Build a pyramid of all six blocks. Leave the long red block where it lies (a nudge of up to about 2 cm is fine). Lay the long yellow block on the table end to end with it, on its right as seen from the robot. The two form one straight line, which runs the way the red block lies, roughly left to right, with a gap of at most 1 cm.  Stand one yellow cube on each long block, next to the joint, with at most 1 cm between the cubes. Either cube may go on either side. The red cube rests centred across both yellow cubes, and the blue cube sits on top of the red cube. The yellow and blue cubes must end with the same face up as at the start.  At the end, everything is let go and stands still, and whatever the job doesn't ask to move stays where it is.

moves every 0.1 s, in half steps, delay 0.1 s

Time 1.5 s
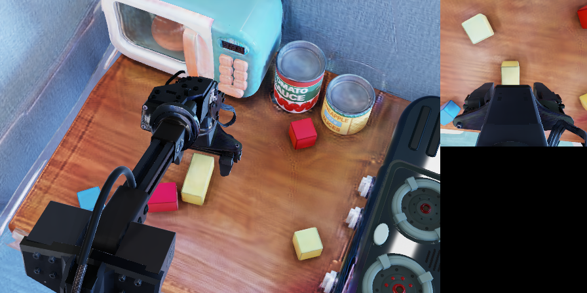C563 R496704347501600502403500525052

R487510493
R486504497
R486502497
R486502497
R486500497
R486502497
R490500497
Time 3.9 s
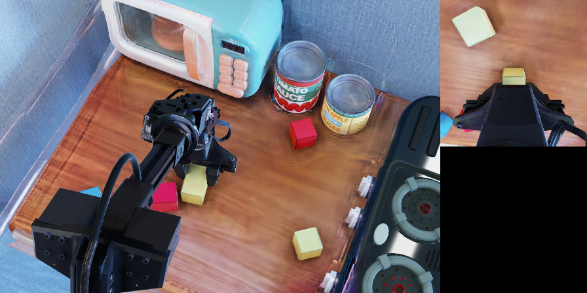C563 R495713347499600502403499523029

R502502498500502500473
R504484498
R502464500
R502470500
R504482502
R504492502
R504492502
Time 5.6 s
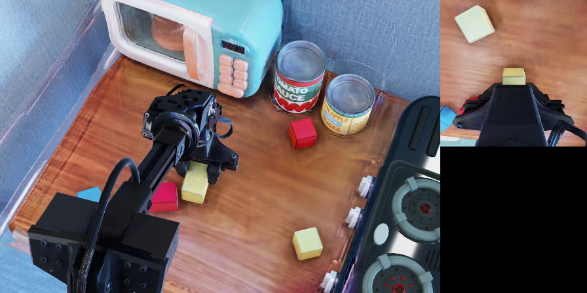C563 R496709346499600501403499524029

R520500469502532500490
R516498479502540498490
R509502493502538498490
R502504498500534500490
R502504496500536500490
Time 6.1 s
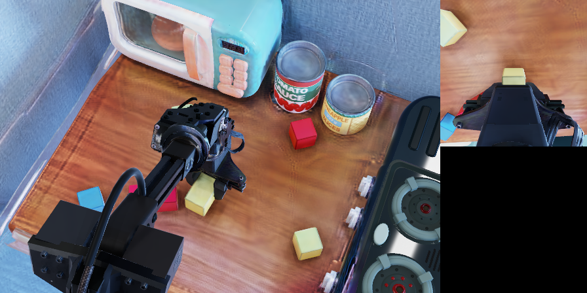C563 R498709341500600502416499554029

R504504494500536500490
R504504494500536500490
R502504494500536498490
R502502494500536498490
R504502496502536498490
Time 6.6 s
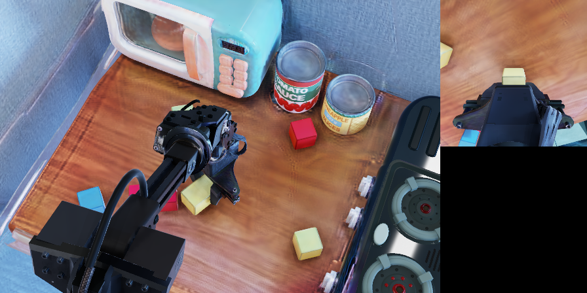C563 R499709340500600501440499580029

R504504496502536498490
R504504496500536498490
R504506496500536498490
R502506496500534498490
R502508494500536498490
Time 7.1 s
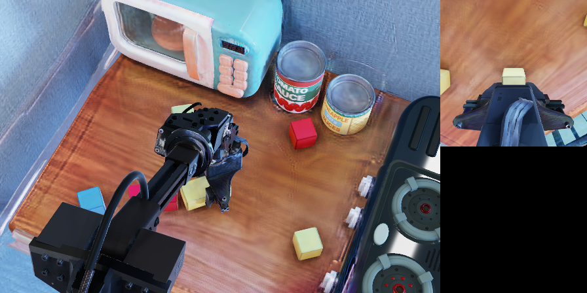C563 R500709340501600501471499596029

R498514496500526498490
R494516498498516500490
R492518499498512500490
R492518499498512498490
R494518500500506498490
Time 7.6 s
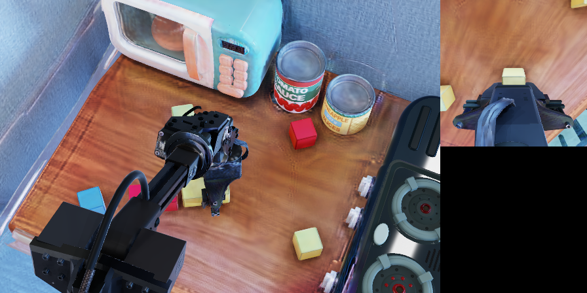C563 R500711339501600502492498600029

R492518497
R496512498
R498506498
R498504500500498500525
R498506500500498500525
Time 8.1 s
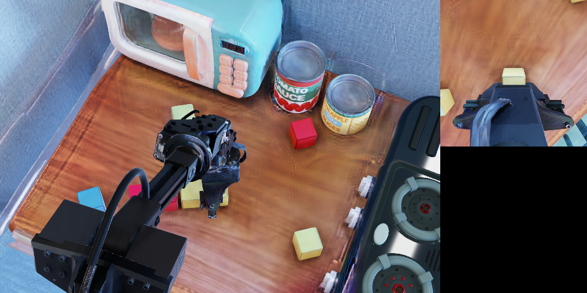C563 R499712339501600502492498600032

R498506498498498500520
R498506498
R498506500
R498506500
hold
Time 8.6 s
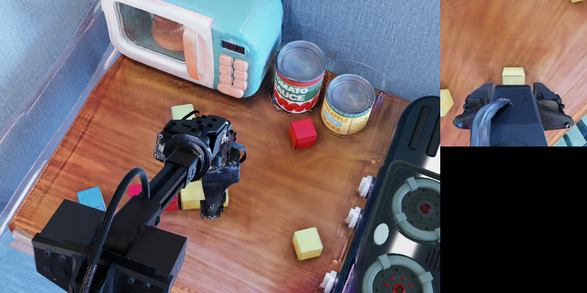C563 R499712339501600501492499600052

hold
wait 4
R504480502
R508458507502500498500
R527444494502484502500
R543436483502468504500
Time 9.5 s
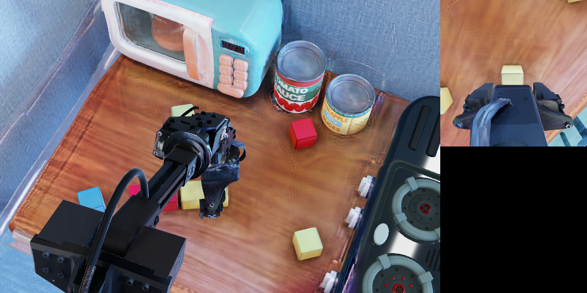C563 R499708338501600499483501598052

R544456479500470504500
R535474483498470504500
R527484486496468502500
R527484486496468502500
R527488484496466502500
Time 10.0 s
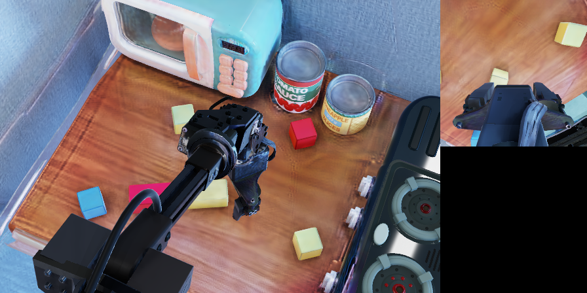C563 R508702334499600496452503587052

R529492484496466502500
R527494482494466504500
R527496482494468506500
R529496484494468504500
R529494482494466504500
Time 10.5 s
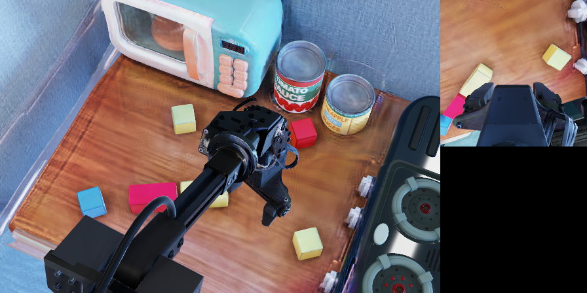C563 R514700331499600491425505566052

R527496482496466504500
R529496482496466504500
R527498482494466506500
R527500482494466504500
R527500482496466504500
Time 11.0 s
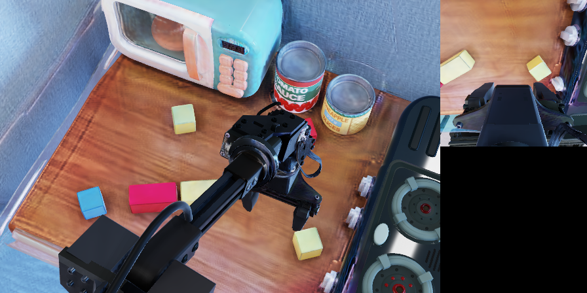C563 R520700327500599486406504535052

R529500482496466506500
R531502484496466504500
R529504484496466502500
R527506486498464502500
R529508488498464502500
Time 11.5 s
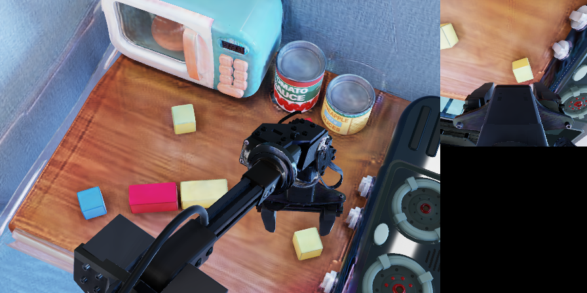C563 R526700323501598482400501499052

R523514490498470502500
R515516489498478502500
R509512491498482502500
R507510492498486502500
R504512494498494502500
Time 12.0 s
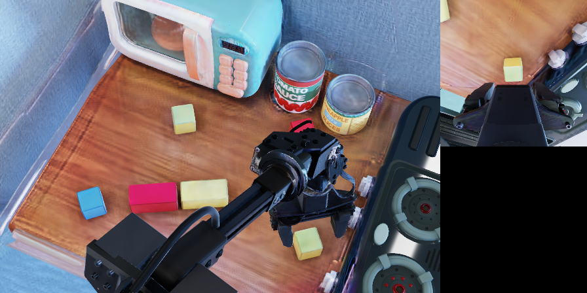C563 R529703322504598481403500477052

R502516496500498502500
R500516498500498500500
R500512496
R500506498
R502504498
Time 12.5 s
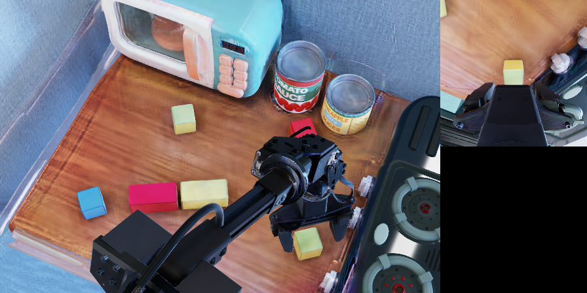C563 R529705322504598480403499476052

hold
hold
hold
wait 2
R498522498500498502500
R496544502
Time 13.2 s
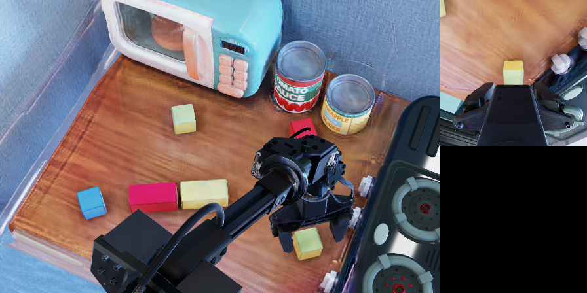C563 R530707322505598482403500475052

R496542498
R496530498
R498514500
R498506500
R500502502500500500460
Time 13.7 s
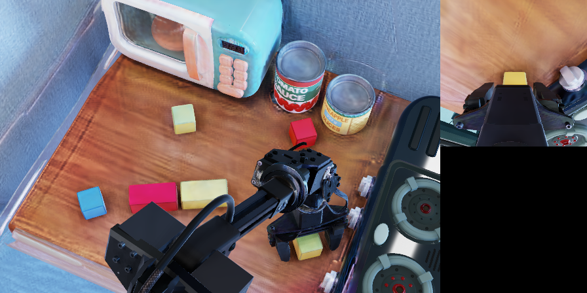C563 R529714321503598481403498474052

R500500502500500500460
R500498502500500500463
R500498502500500500472
R500500500500500500472
R500500500500500500472
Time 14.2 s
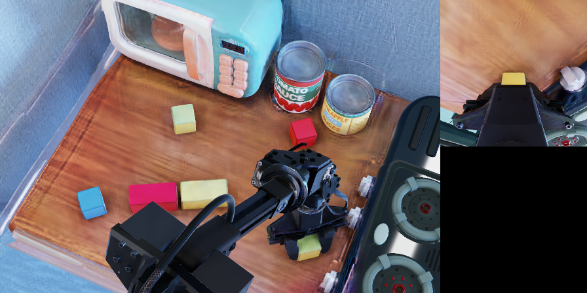C563 R529714321503598481403498474029

R502474506
R503450510504498500490
R502440504
R502430498502502500490
R500456498
R498482502
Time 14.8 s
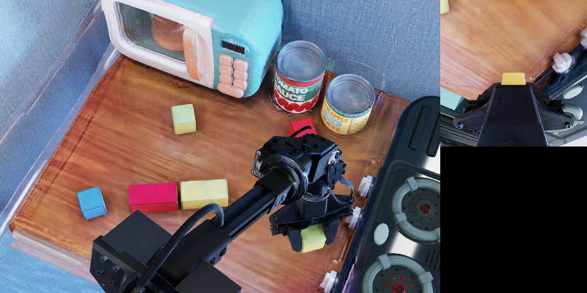C563 R529703321504598480403499474029

R498496502
R496496500
R498496500
R498496502
hold
hold
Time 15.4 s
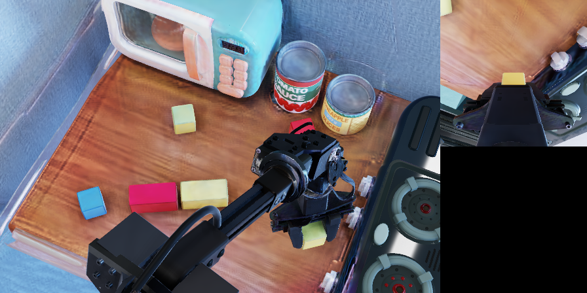C563 R529703322503598480403498474029

hold
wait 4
R476504504498502502490
R451510508496504502490
R435504515
R422500522498502502490
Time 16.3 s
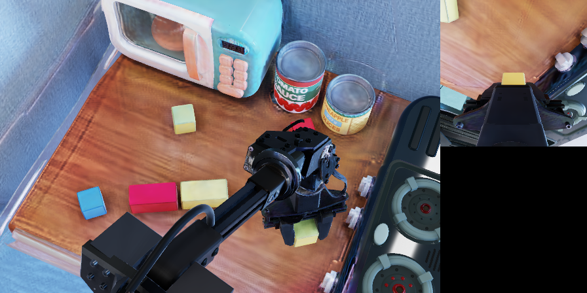C563 R523703323502598479403497478029

R424494526500504500490
R449498516
R447498514498502500490
R434496519498506500490
R424496522498504500490
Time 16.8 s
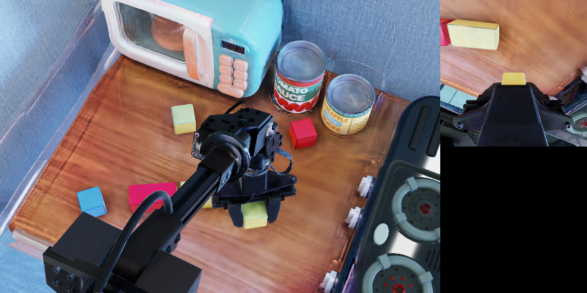C563 R509701329501598480401498484029

R445500516
R449502516498500500490
R438504523498504500490
R432504527500504500490
R448504520
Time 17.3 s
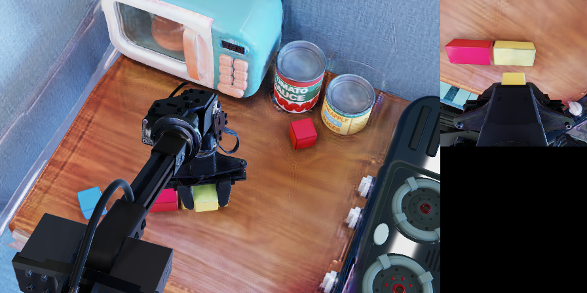C563 R494701334501598481401498488029

R459512515500500500490
R463516515
R465516513500502500490
R469514514
R477512508502500498490
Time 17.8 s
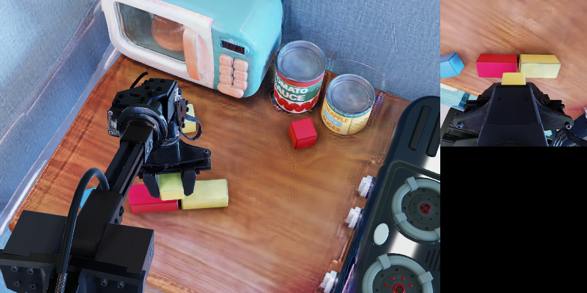C563 R485702337500598480401498490029

R488516503500500498490
R494520500
R496522496
R496520496500502500490
R498520496
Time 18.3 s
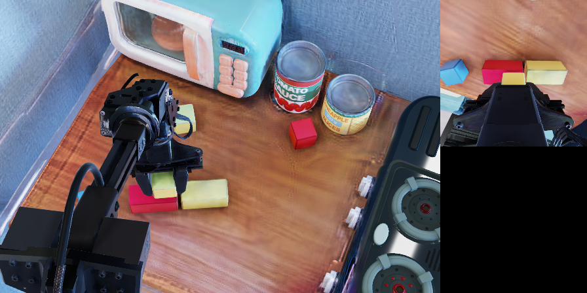C563 R484705338500598481400499490029

R498518498
R498512500
R500506500
R500504500500500500524
R498506500500500500524
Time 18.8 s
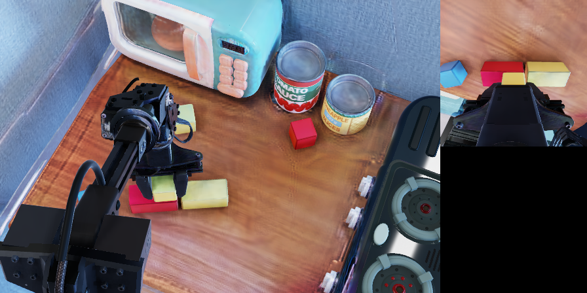C563 R484706338500598481400498490033

R498506500500500500520
R498506500
R498506500
R498504500
hold
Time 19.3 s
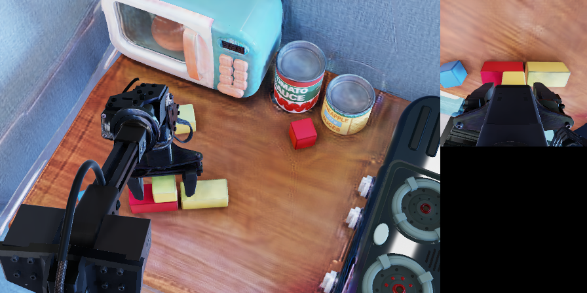C563 R484706338500598481400498490052

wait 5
R502476506502498500500
R505452510506496500500
R508440521512496503500
R515430539522496504500
R518458556524496502500
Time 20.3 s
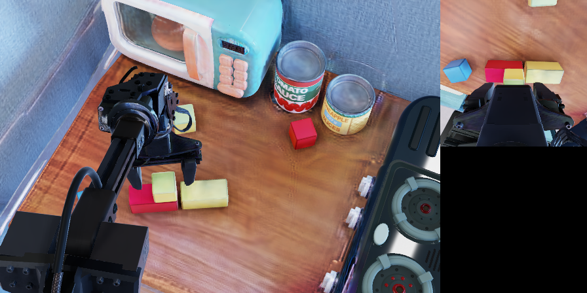C563 R484698342499599488401498487052

R519482566522498502500
R518492574524496502500
R514500549514496501500
R513512543514498501500
R512520553518496503500
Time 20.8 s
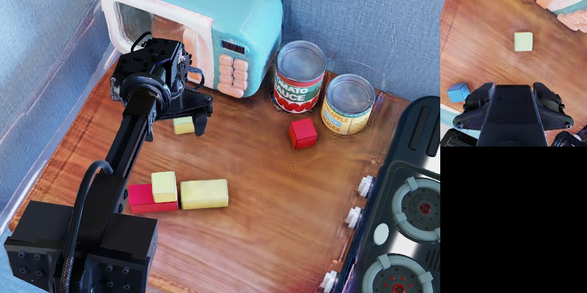C563 R487696356498600506401499484052

R514522551516496501500
R515518543512498501500
R510510527508498501500
R507514517508498501500
R505518514506498500500
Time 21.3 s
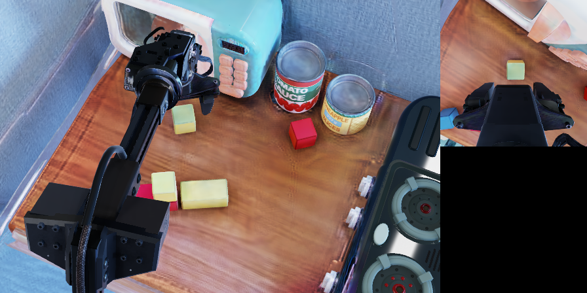C563 R489700366496599516402499480052

R503518510504500500500
R504512506
R504508502
R504510502502498502500
R502514502
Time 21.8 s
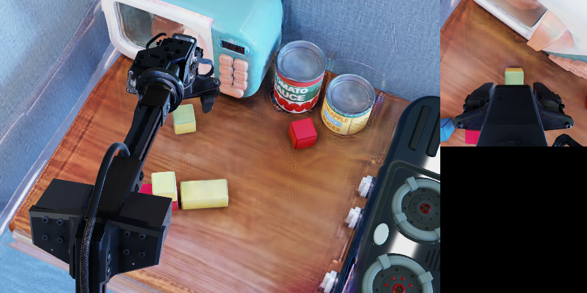C563 R489704367495598519402499480052

R504514500
R502512498
R502506498
hold
hold
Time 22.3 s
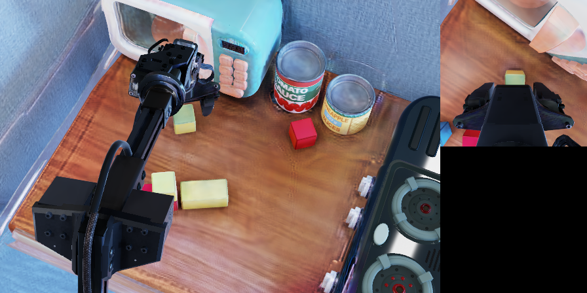C563 R489706367495598519402499480052

R504500498
R504522498
R504544498
R502542496
R500530496
R502514500
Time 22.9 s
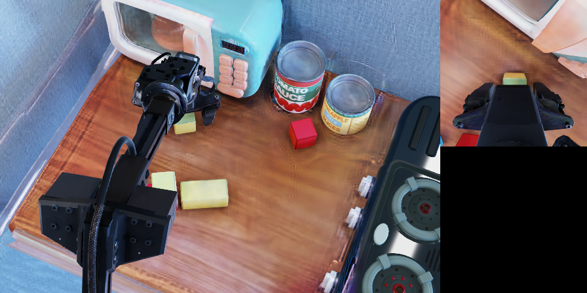C563 R489713367495598519402499479052

R502506498
R502502500500500500460
R502500500500500500460
R502500500500500500463
R502500500500500500472
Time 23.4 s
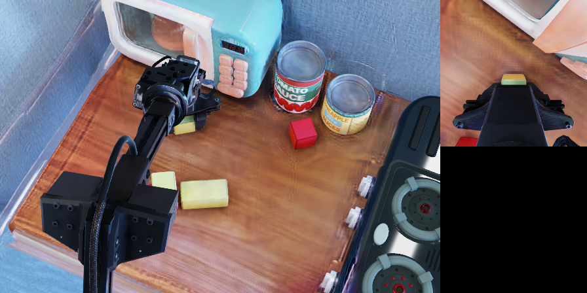C563 R489714367495598519402499479029

R502500500500500500472
R502500500502500500472
R504474504502502498490
R505448508504502496490
R504436502
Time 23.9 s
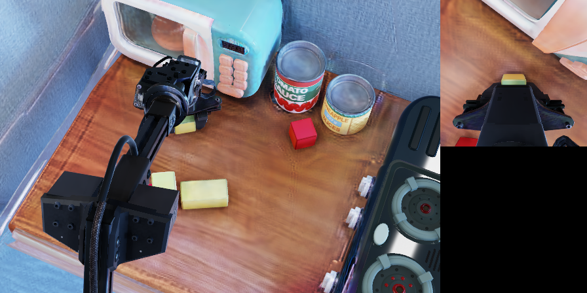C563 R489713367494598518402498480029

R502424500500500498490
R502450500
R504478502
R504492498
R502494498
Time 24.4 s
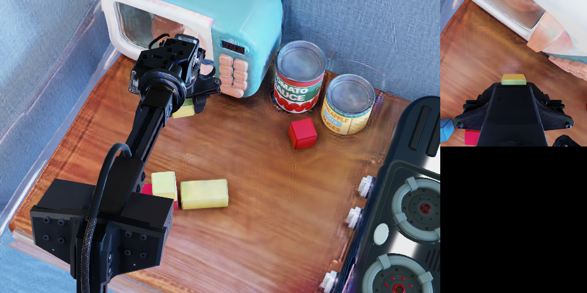C563 R489703367494598520402498480029

R502494498
R502494498
R502496500
R502496500
R500496500
hold
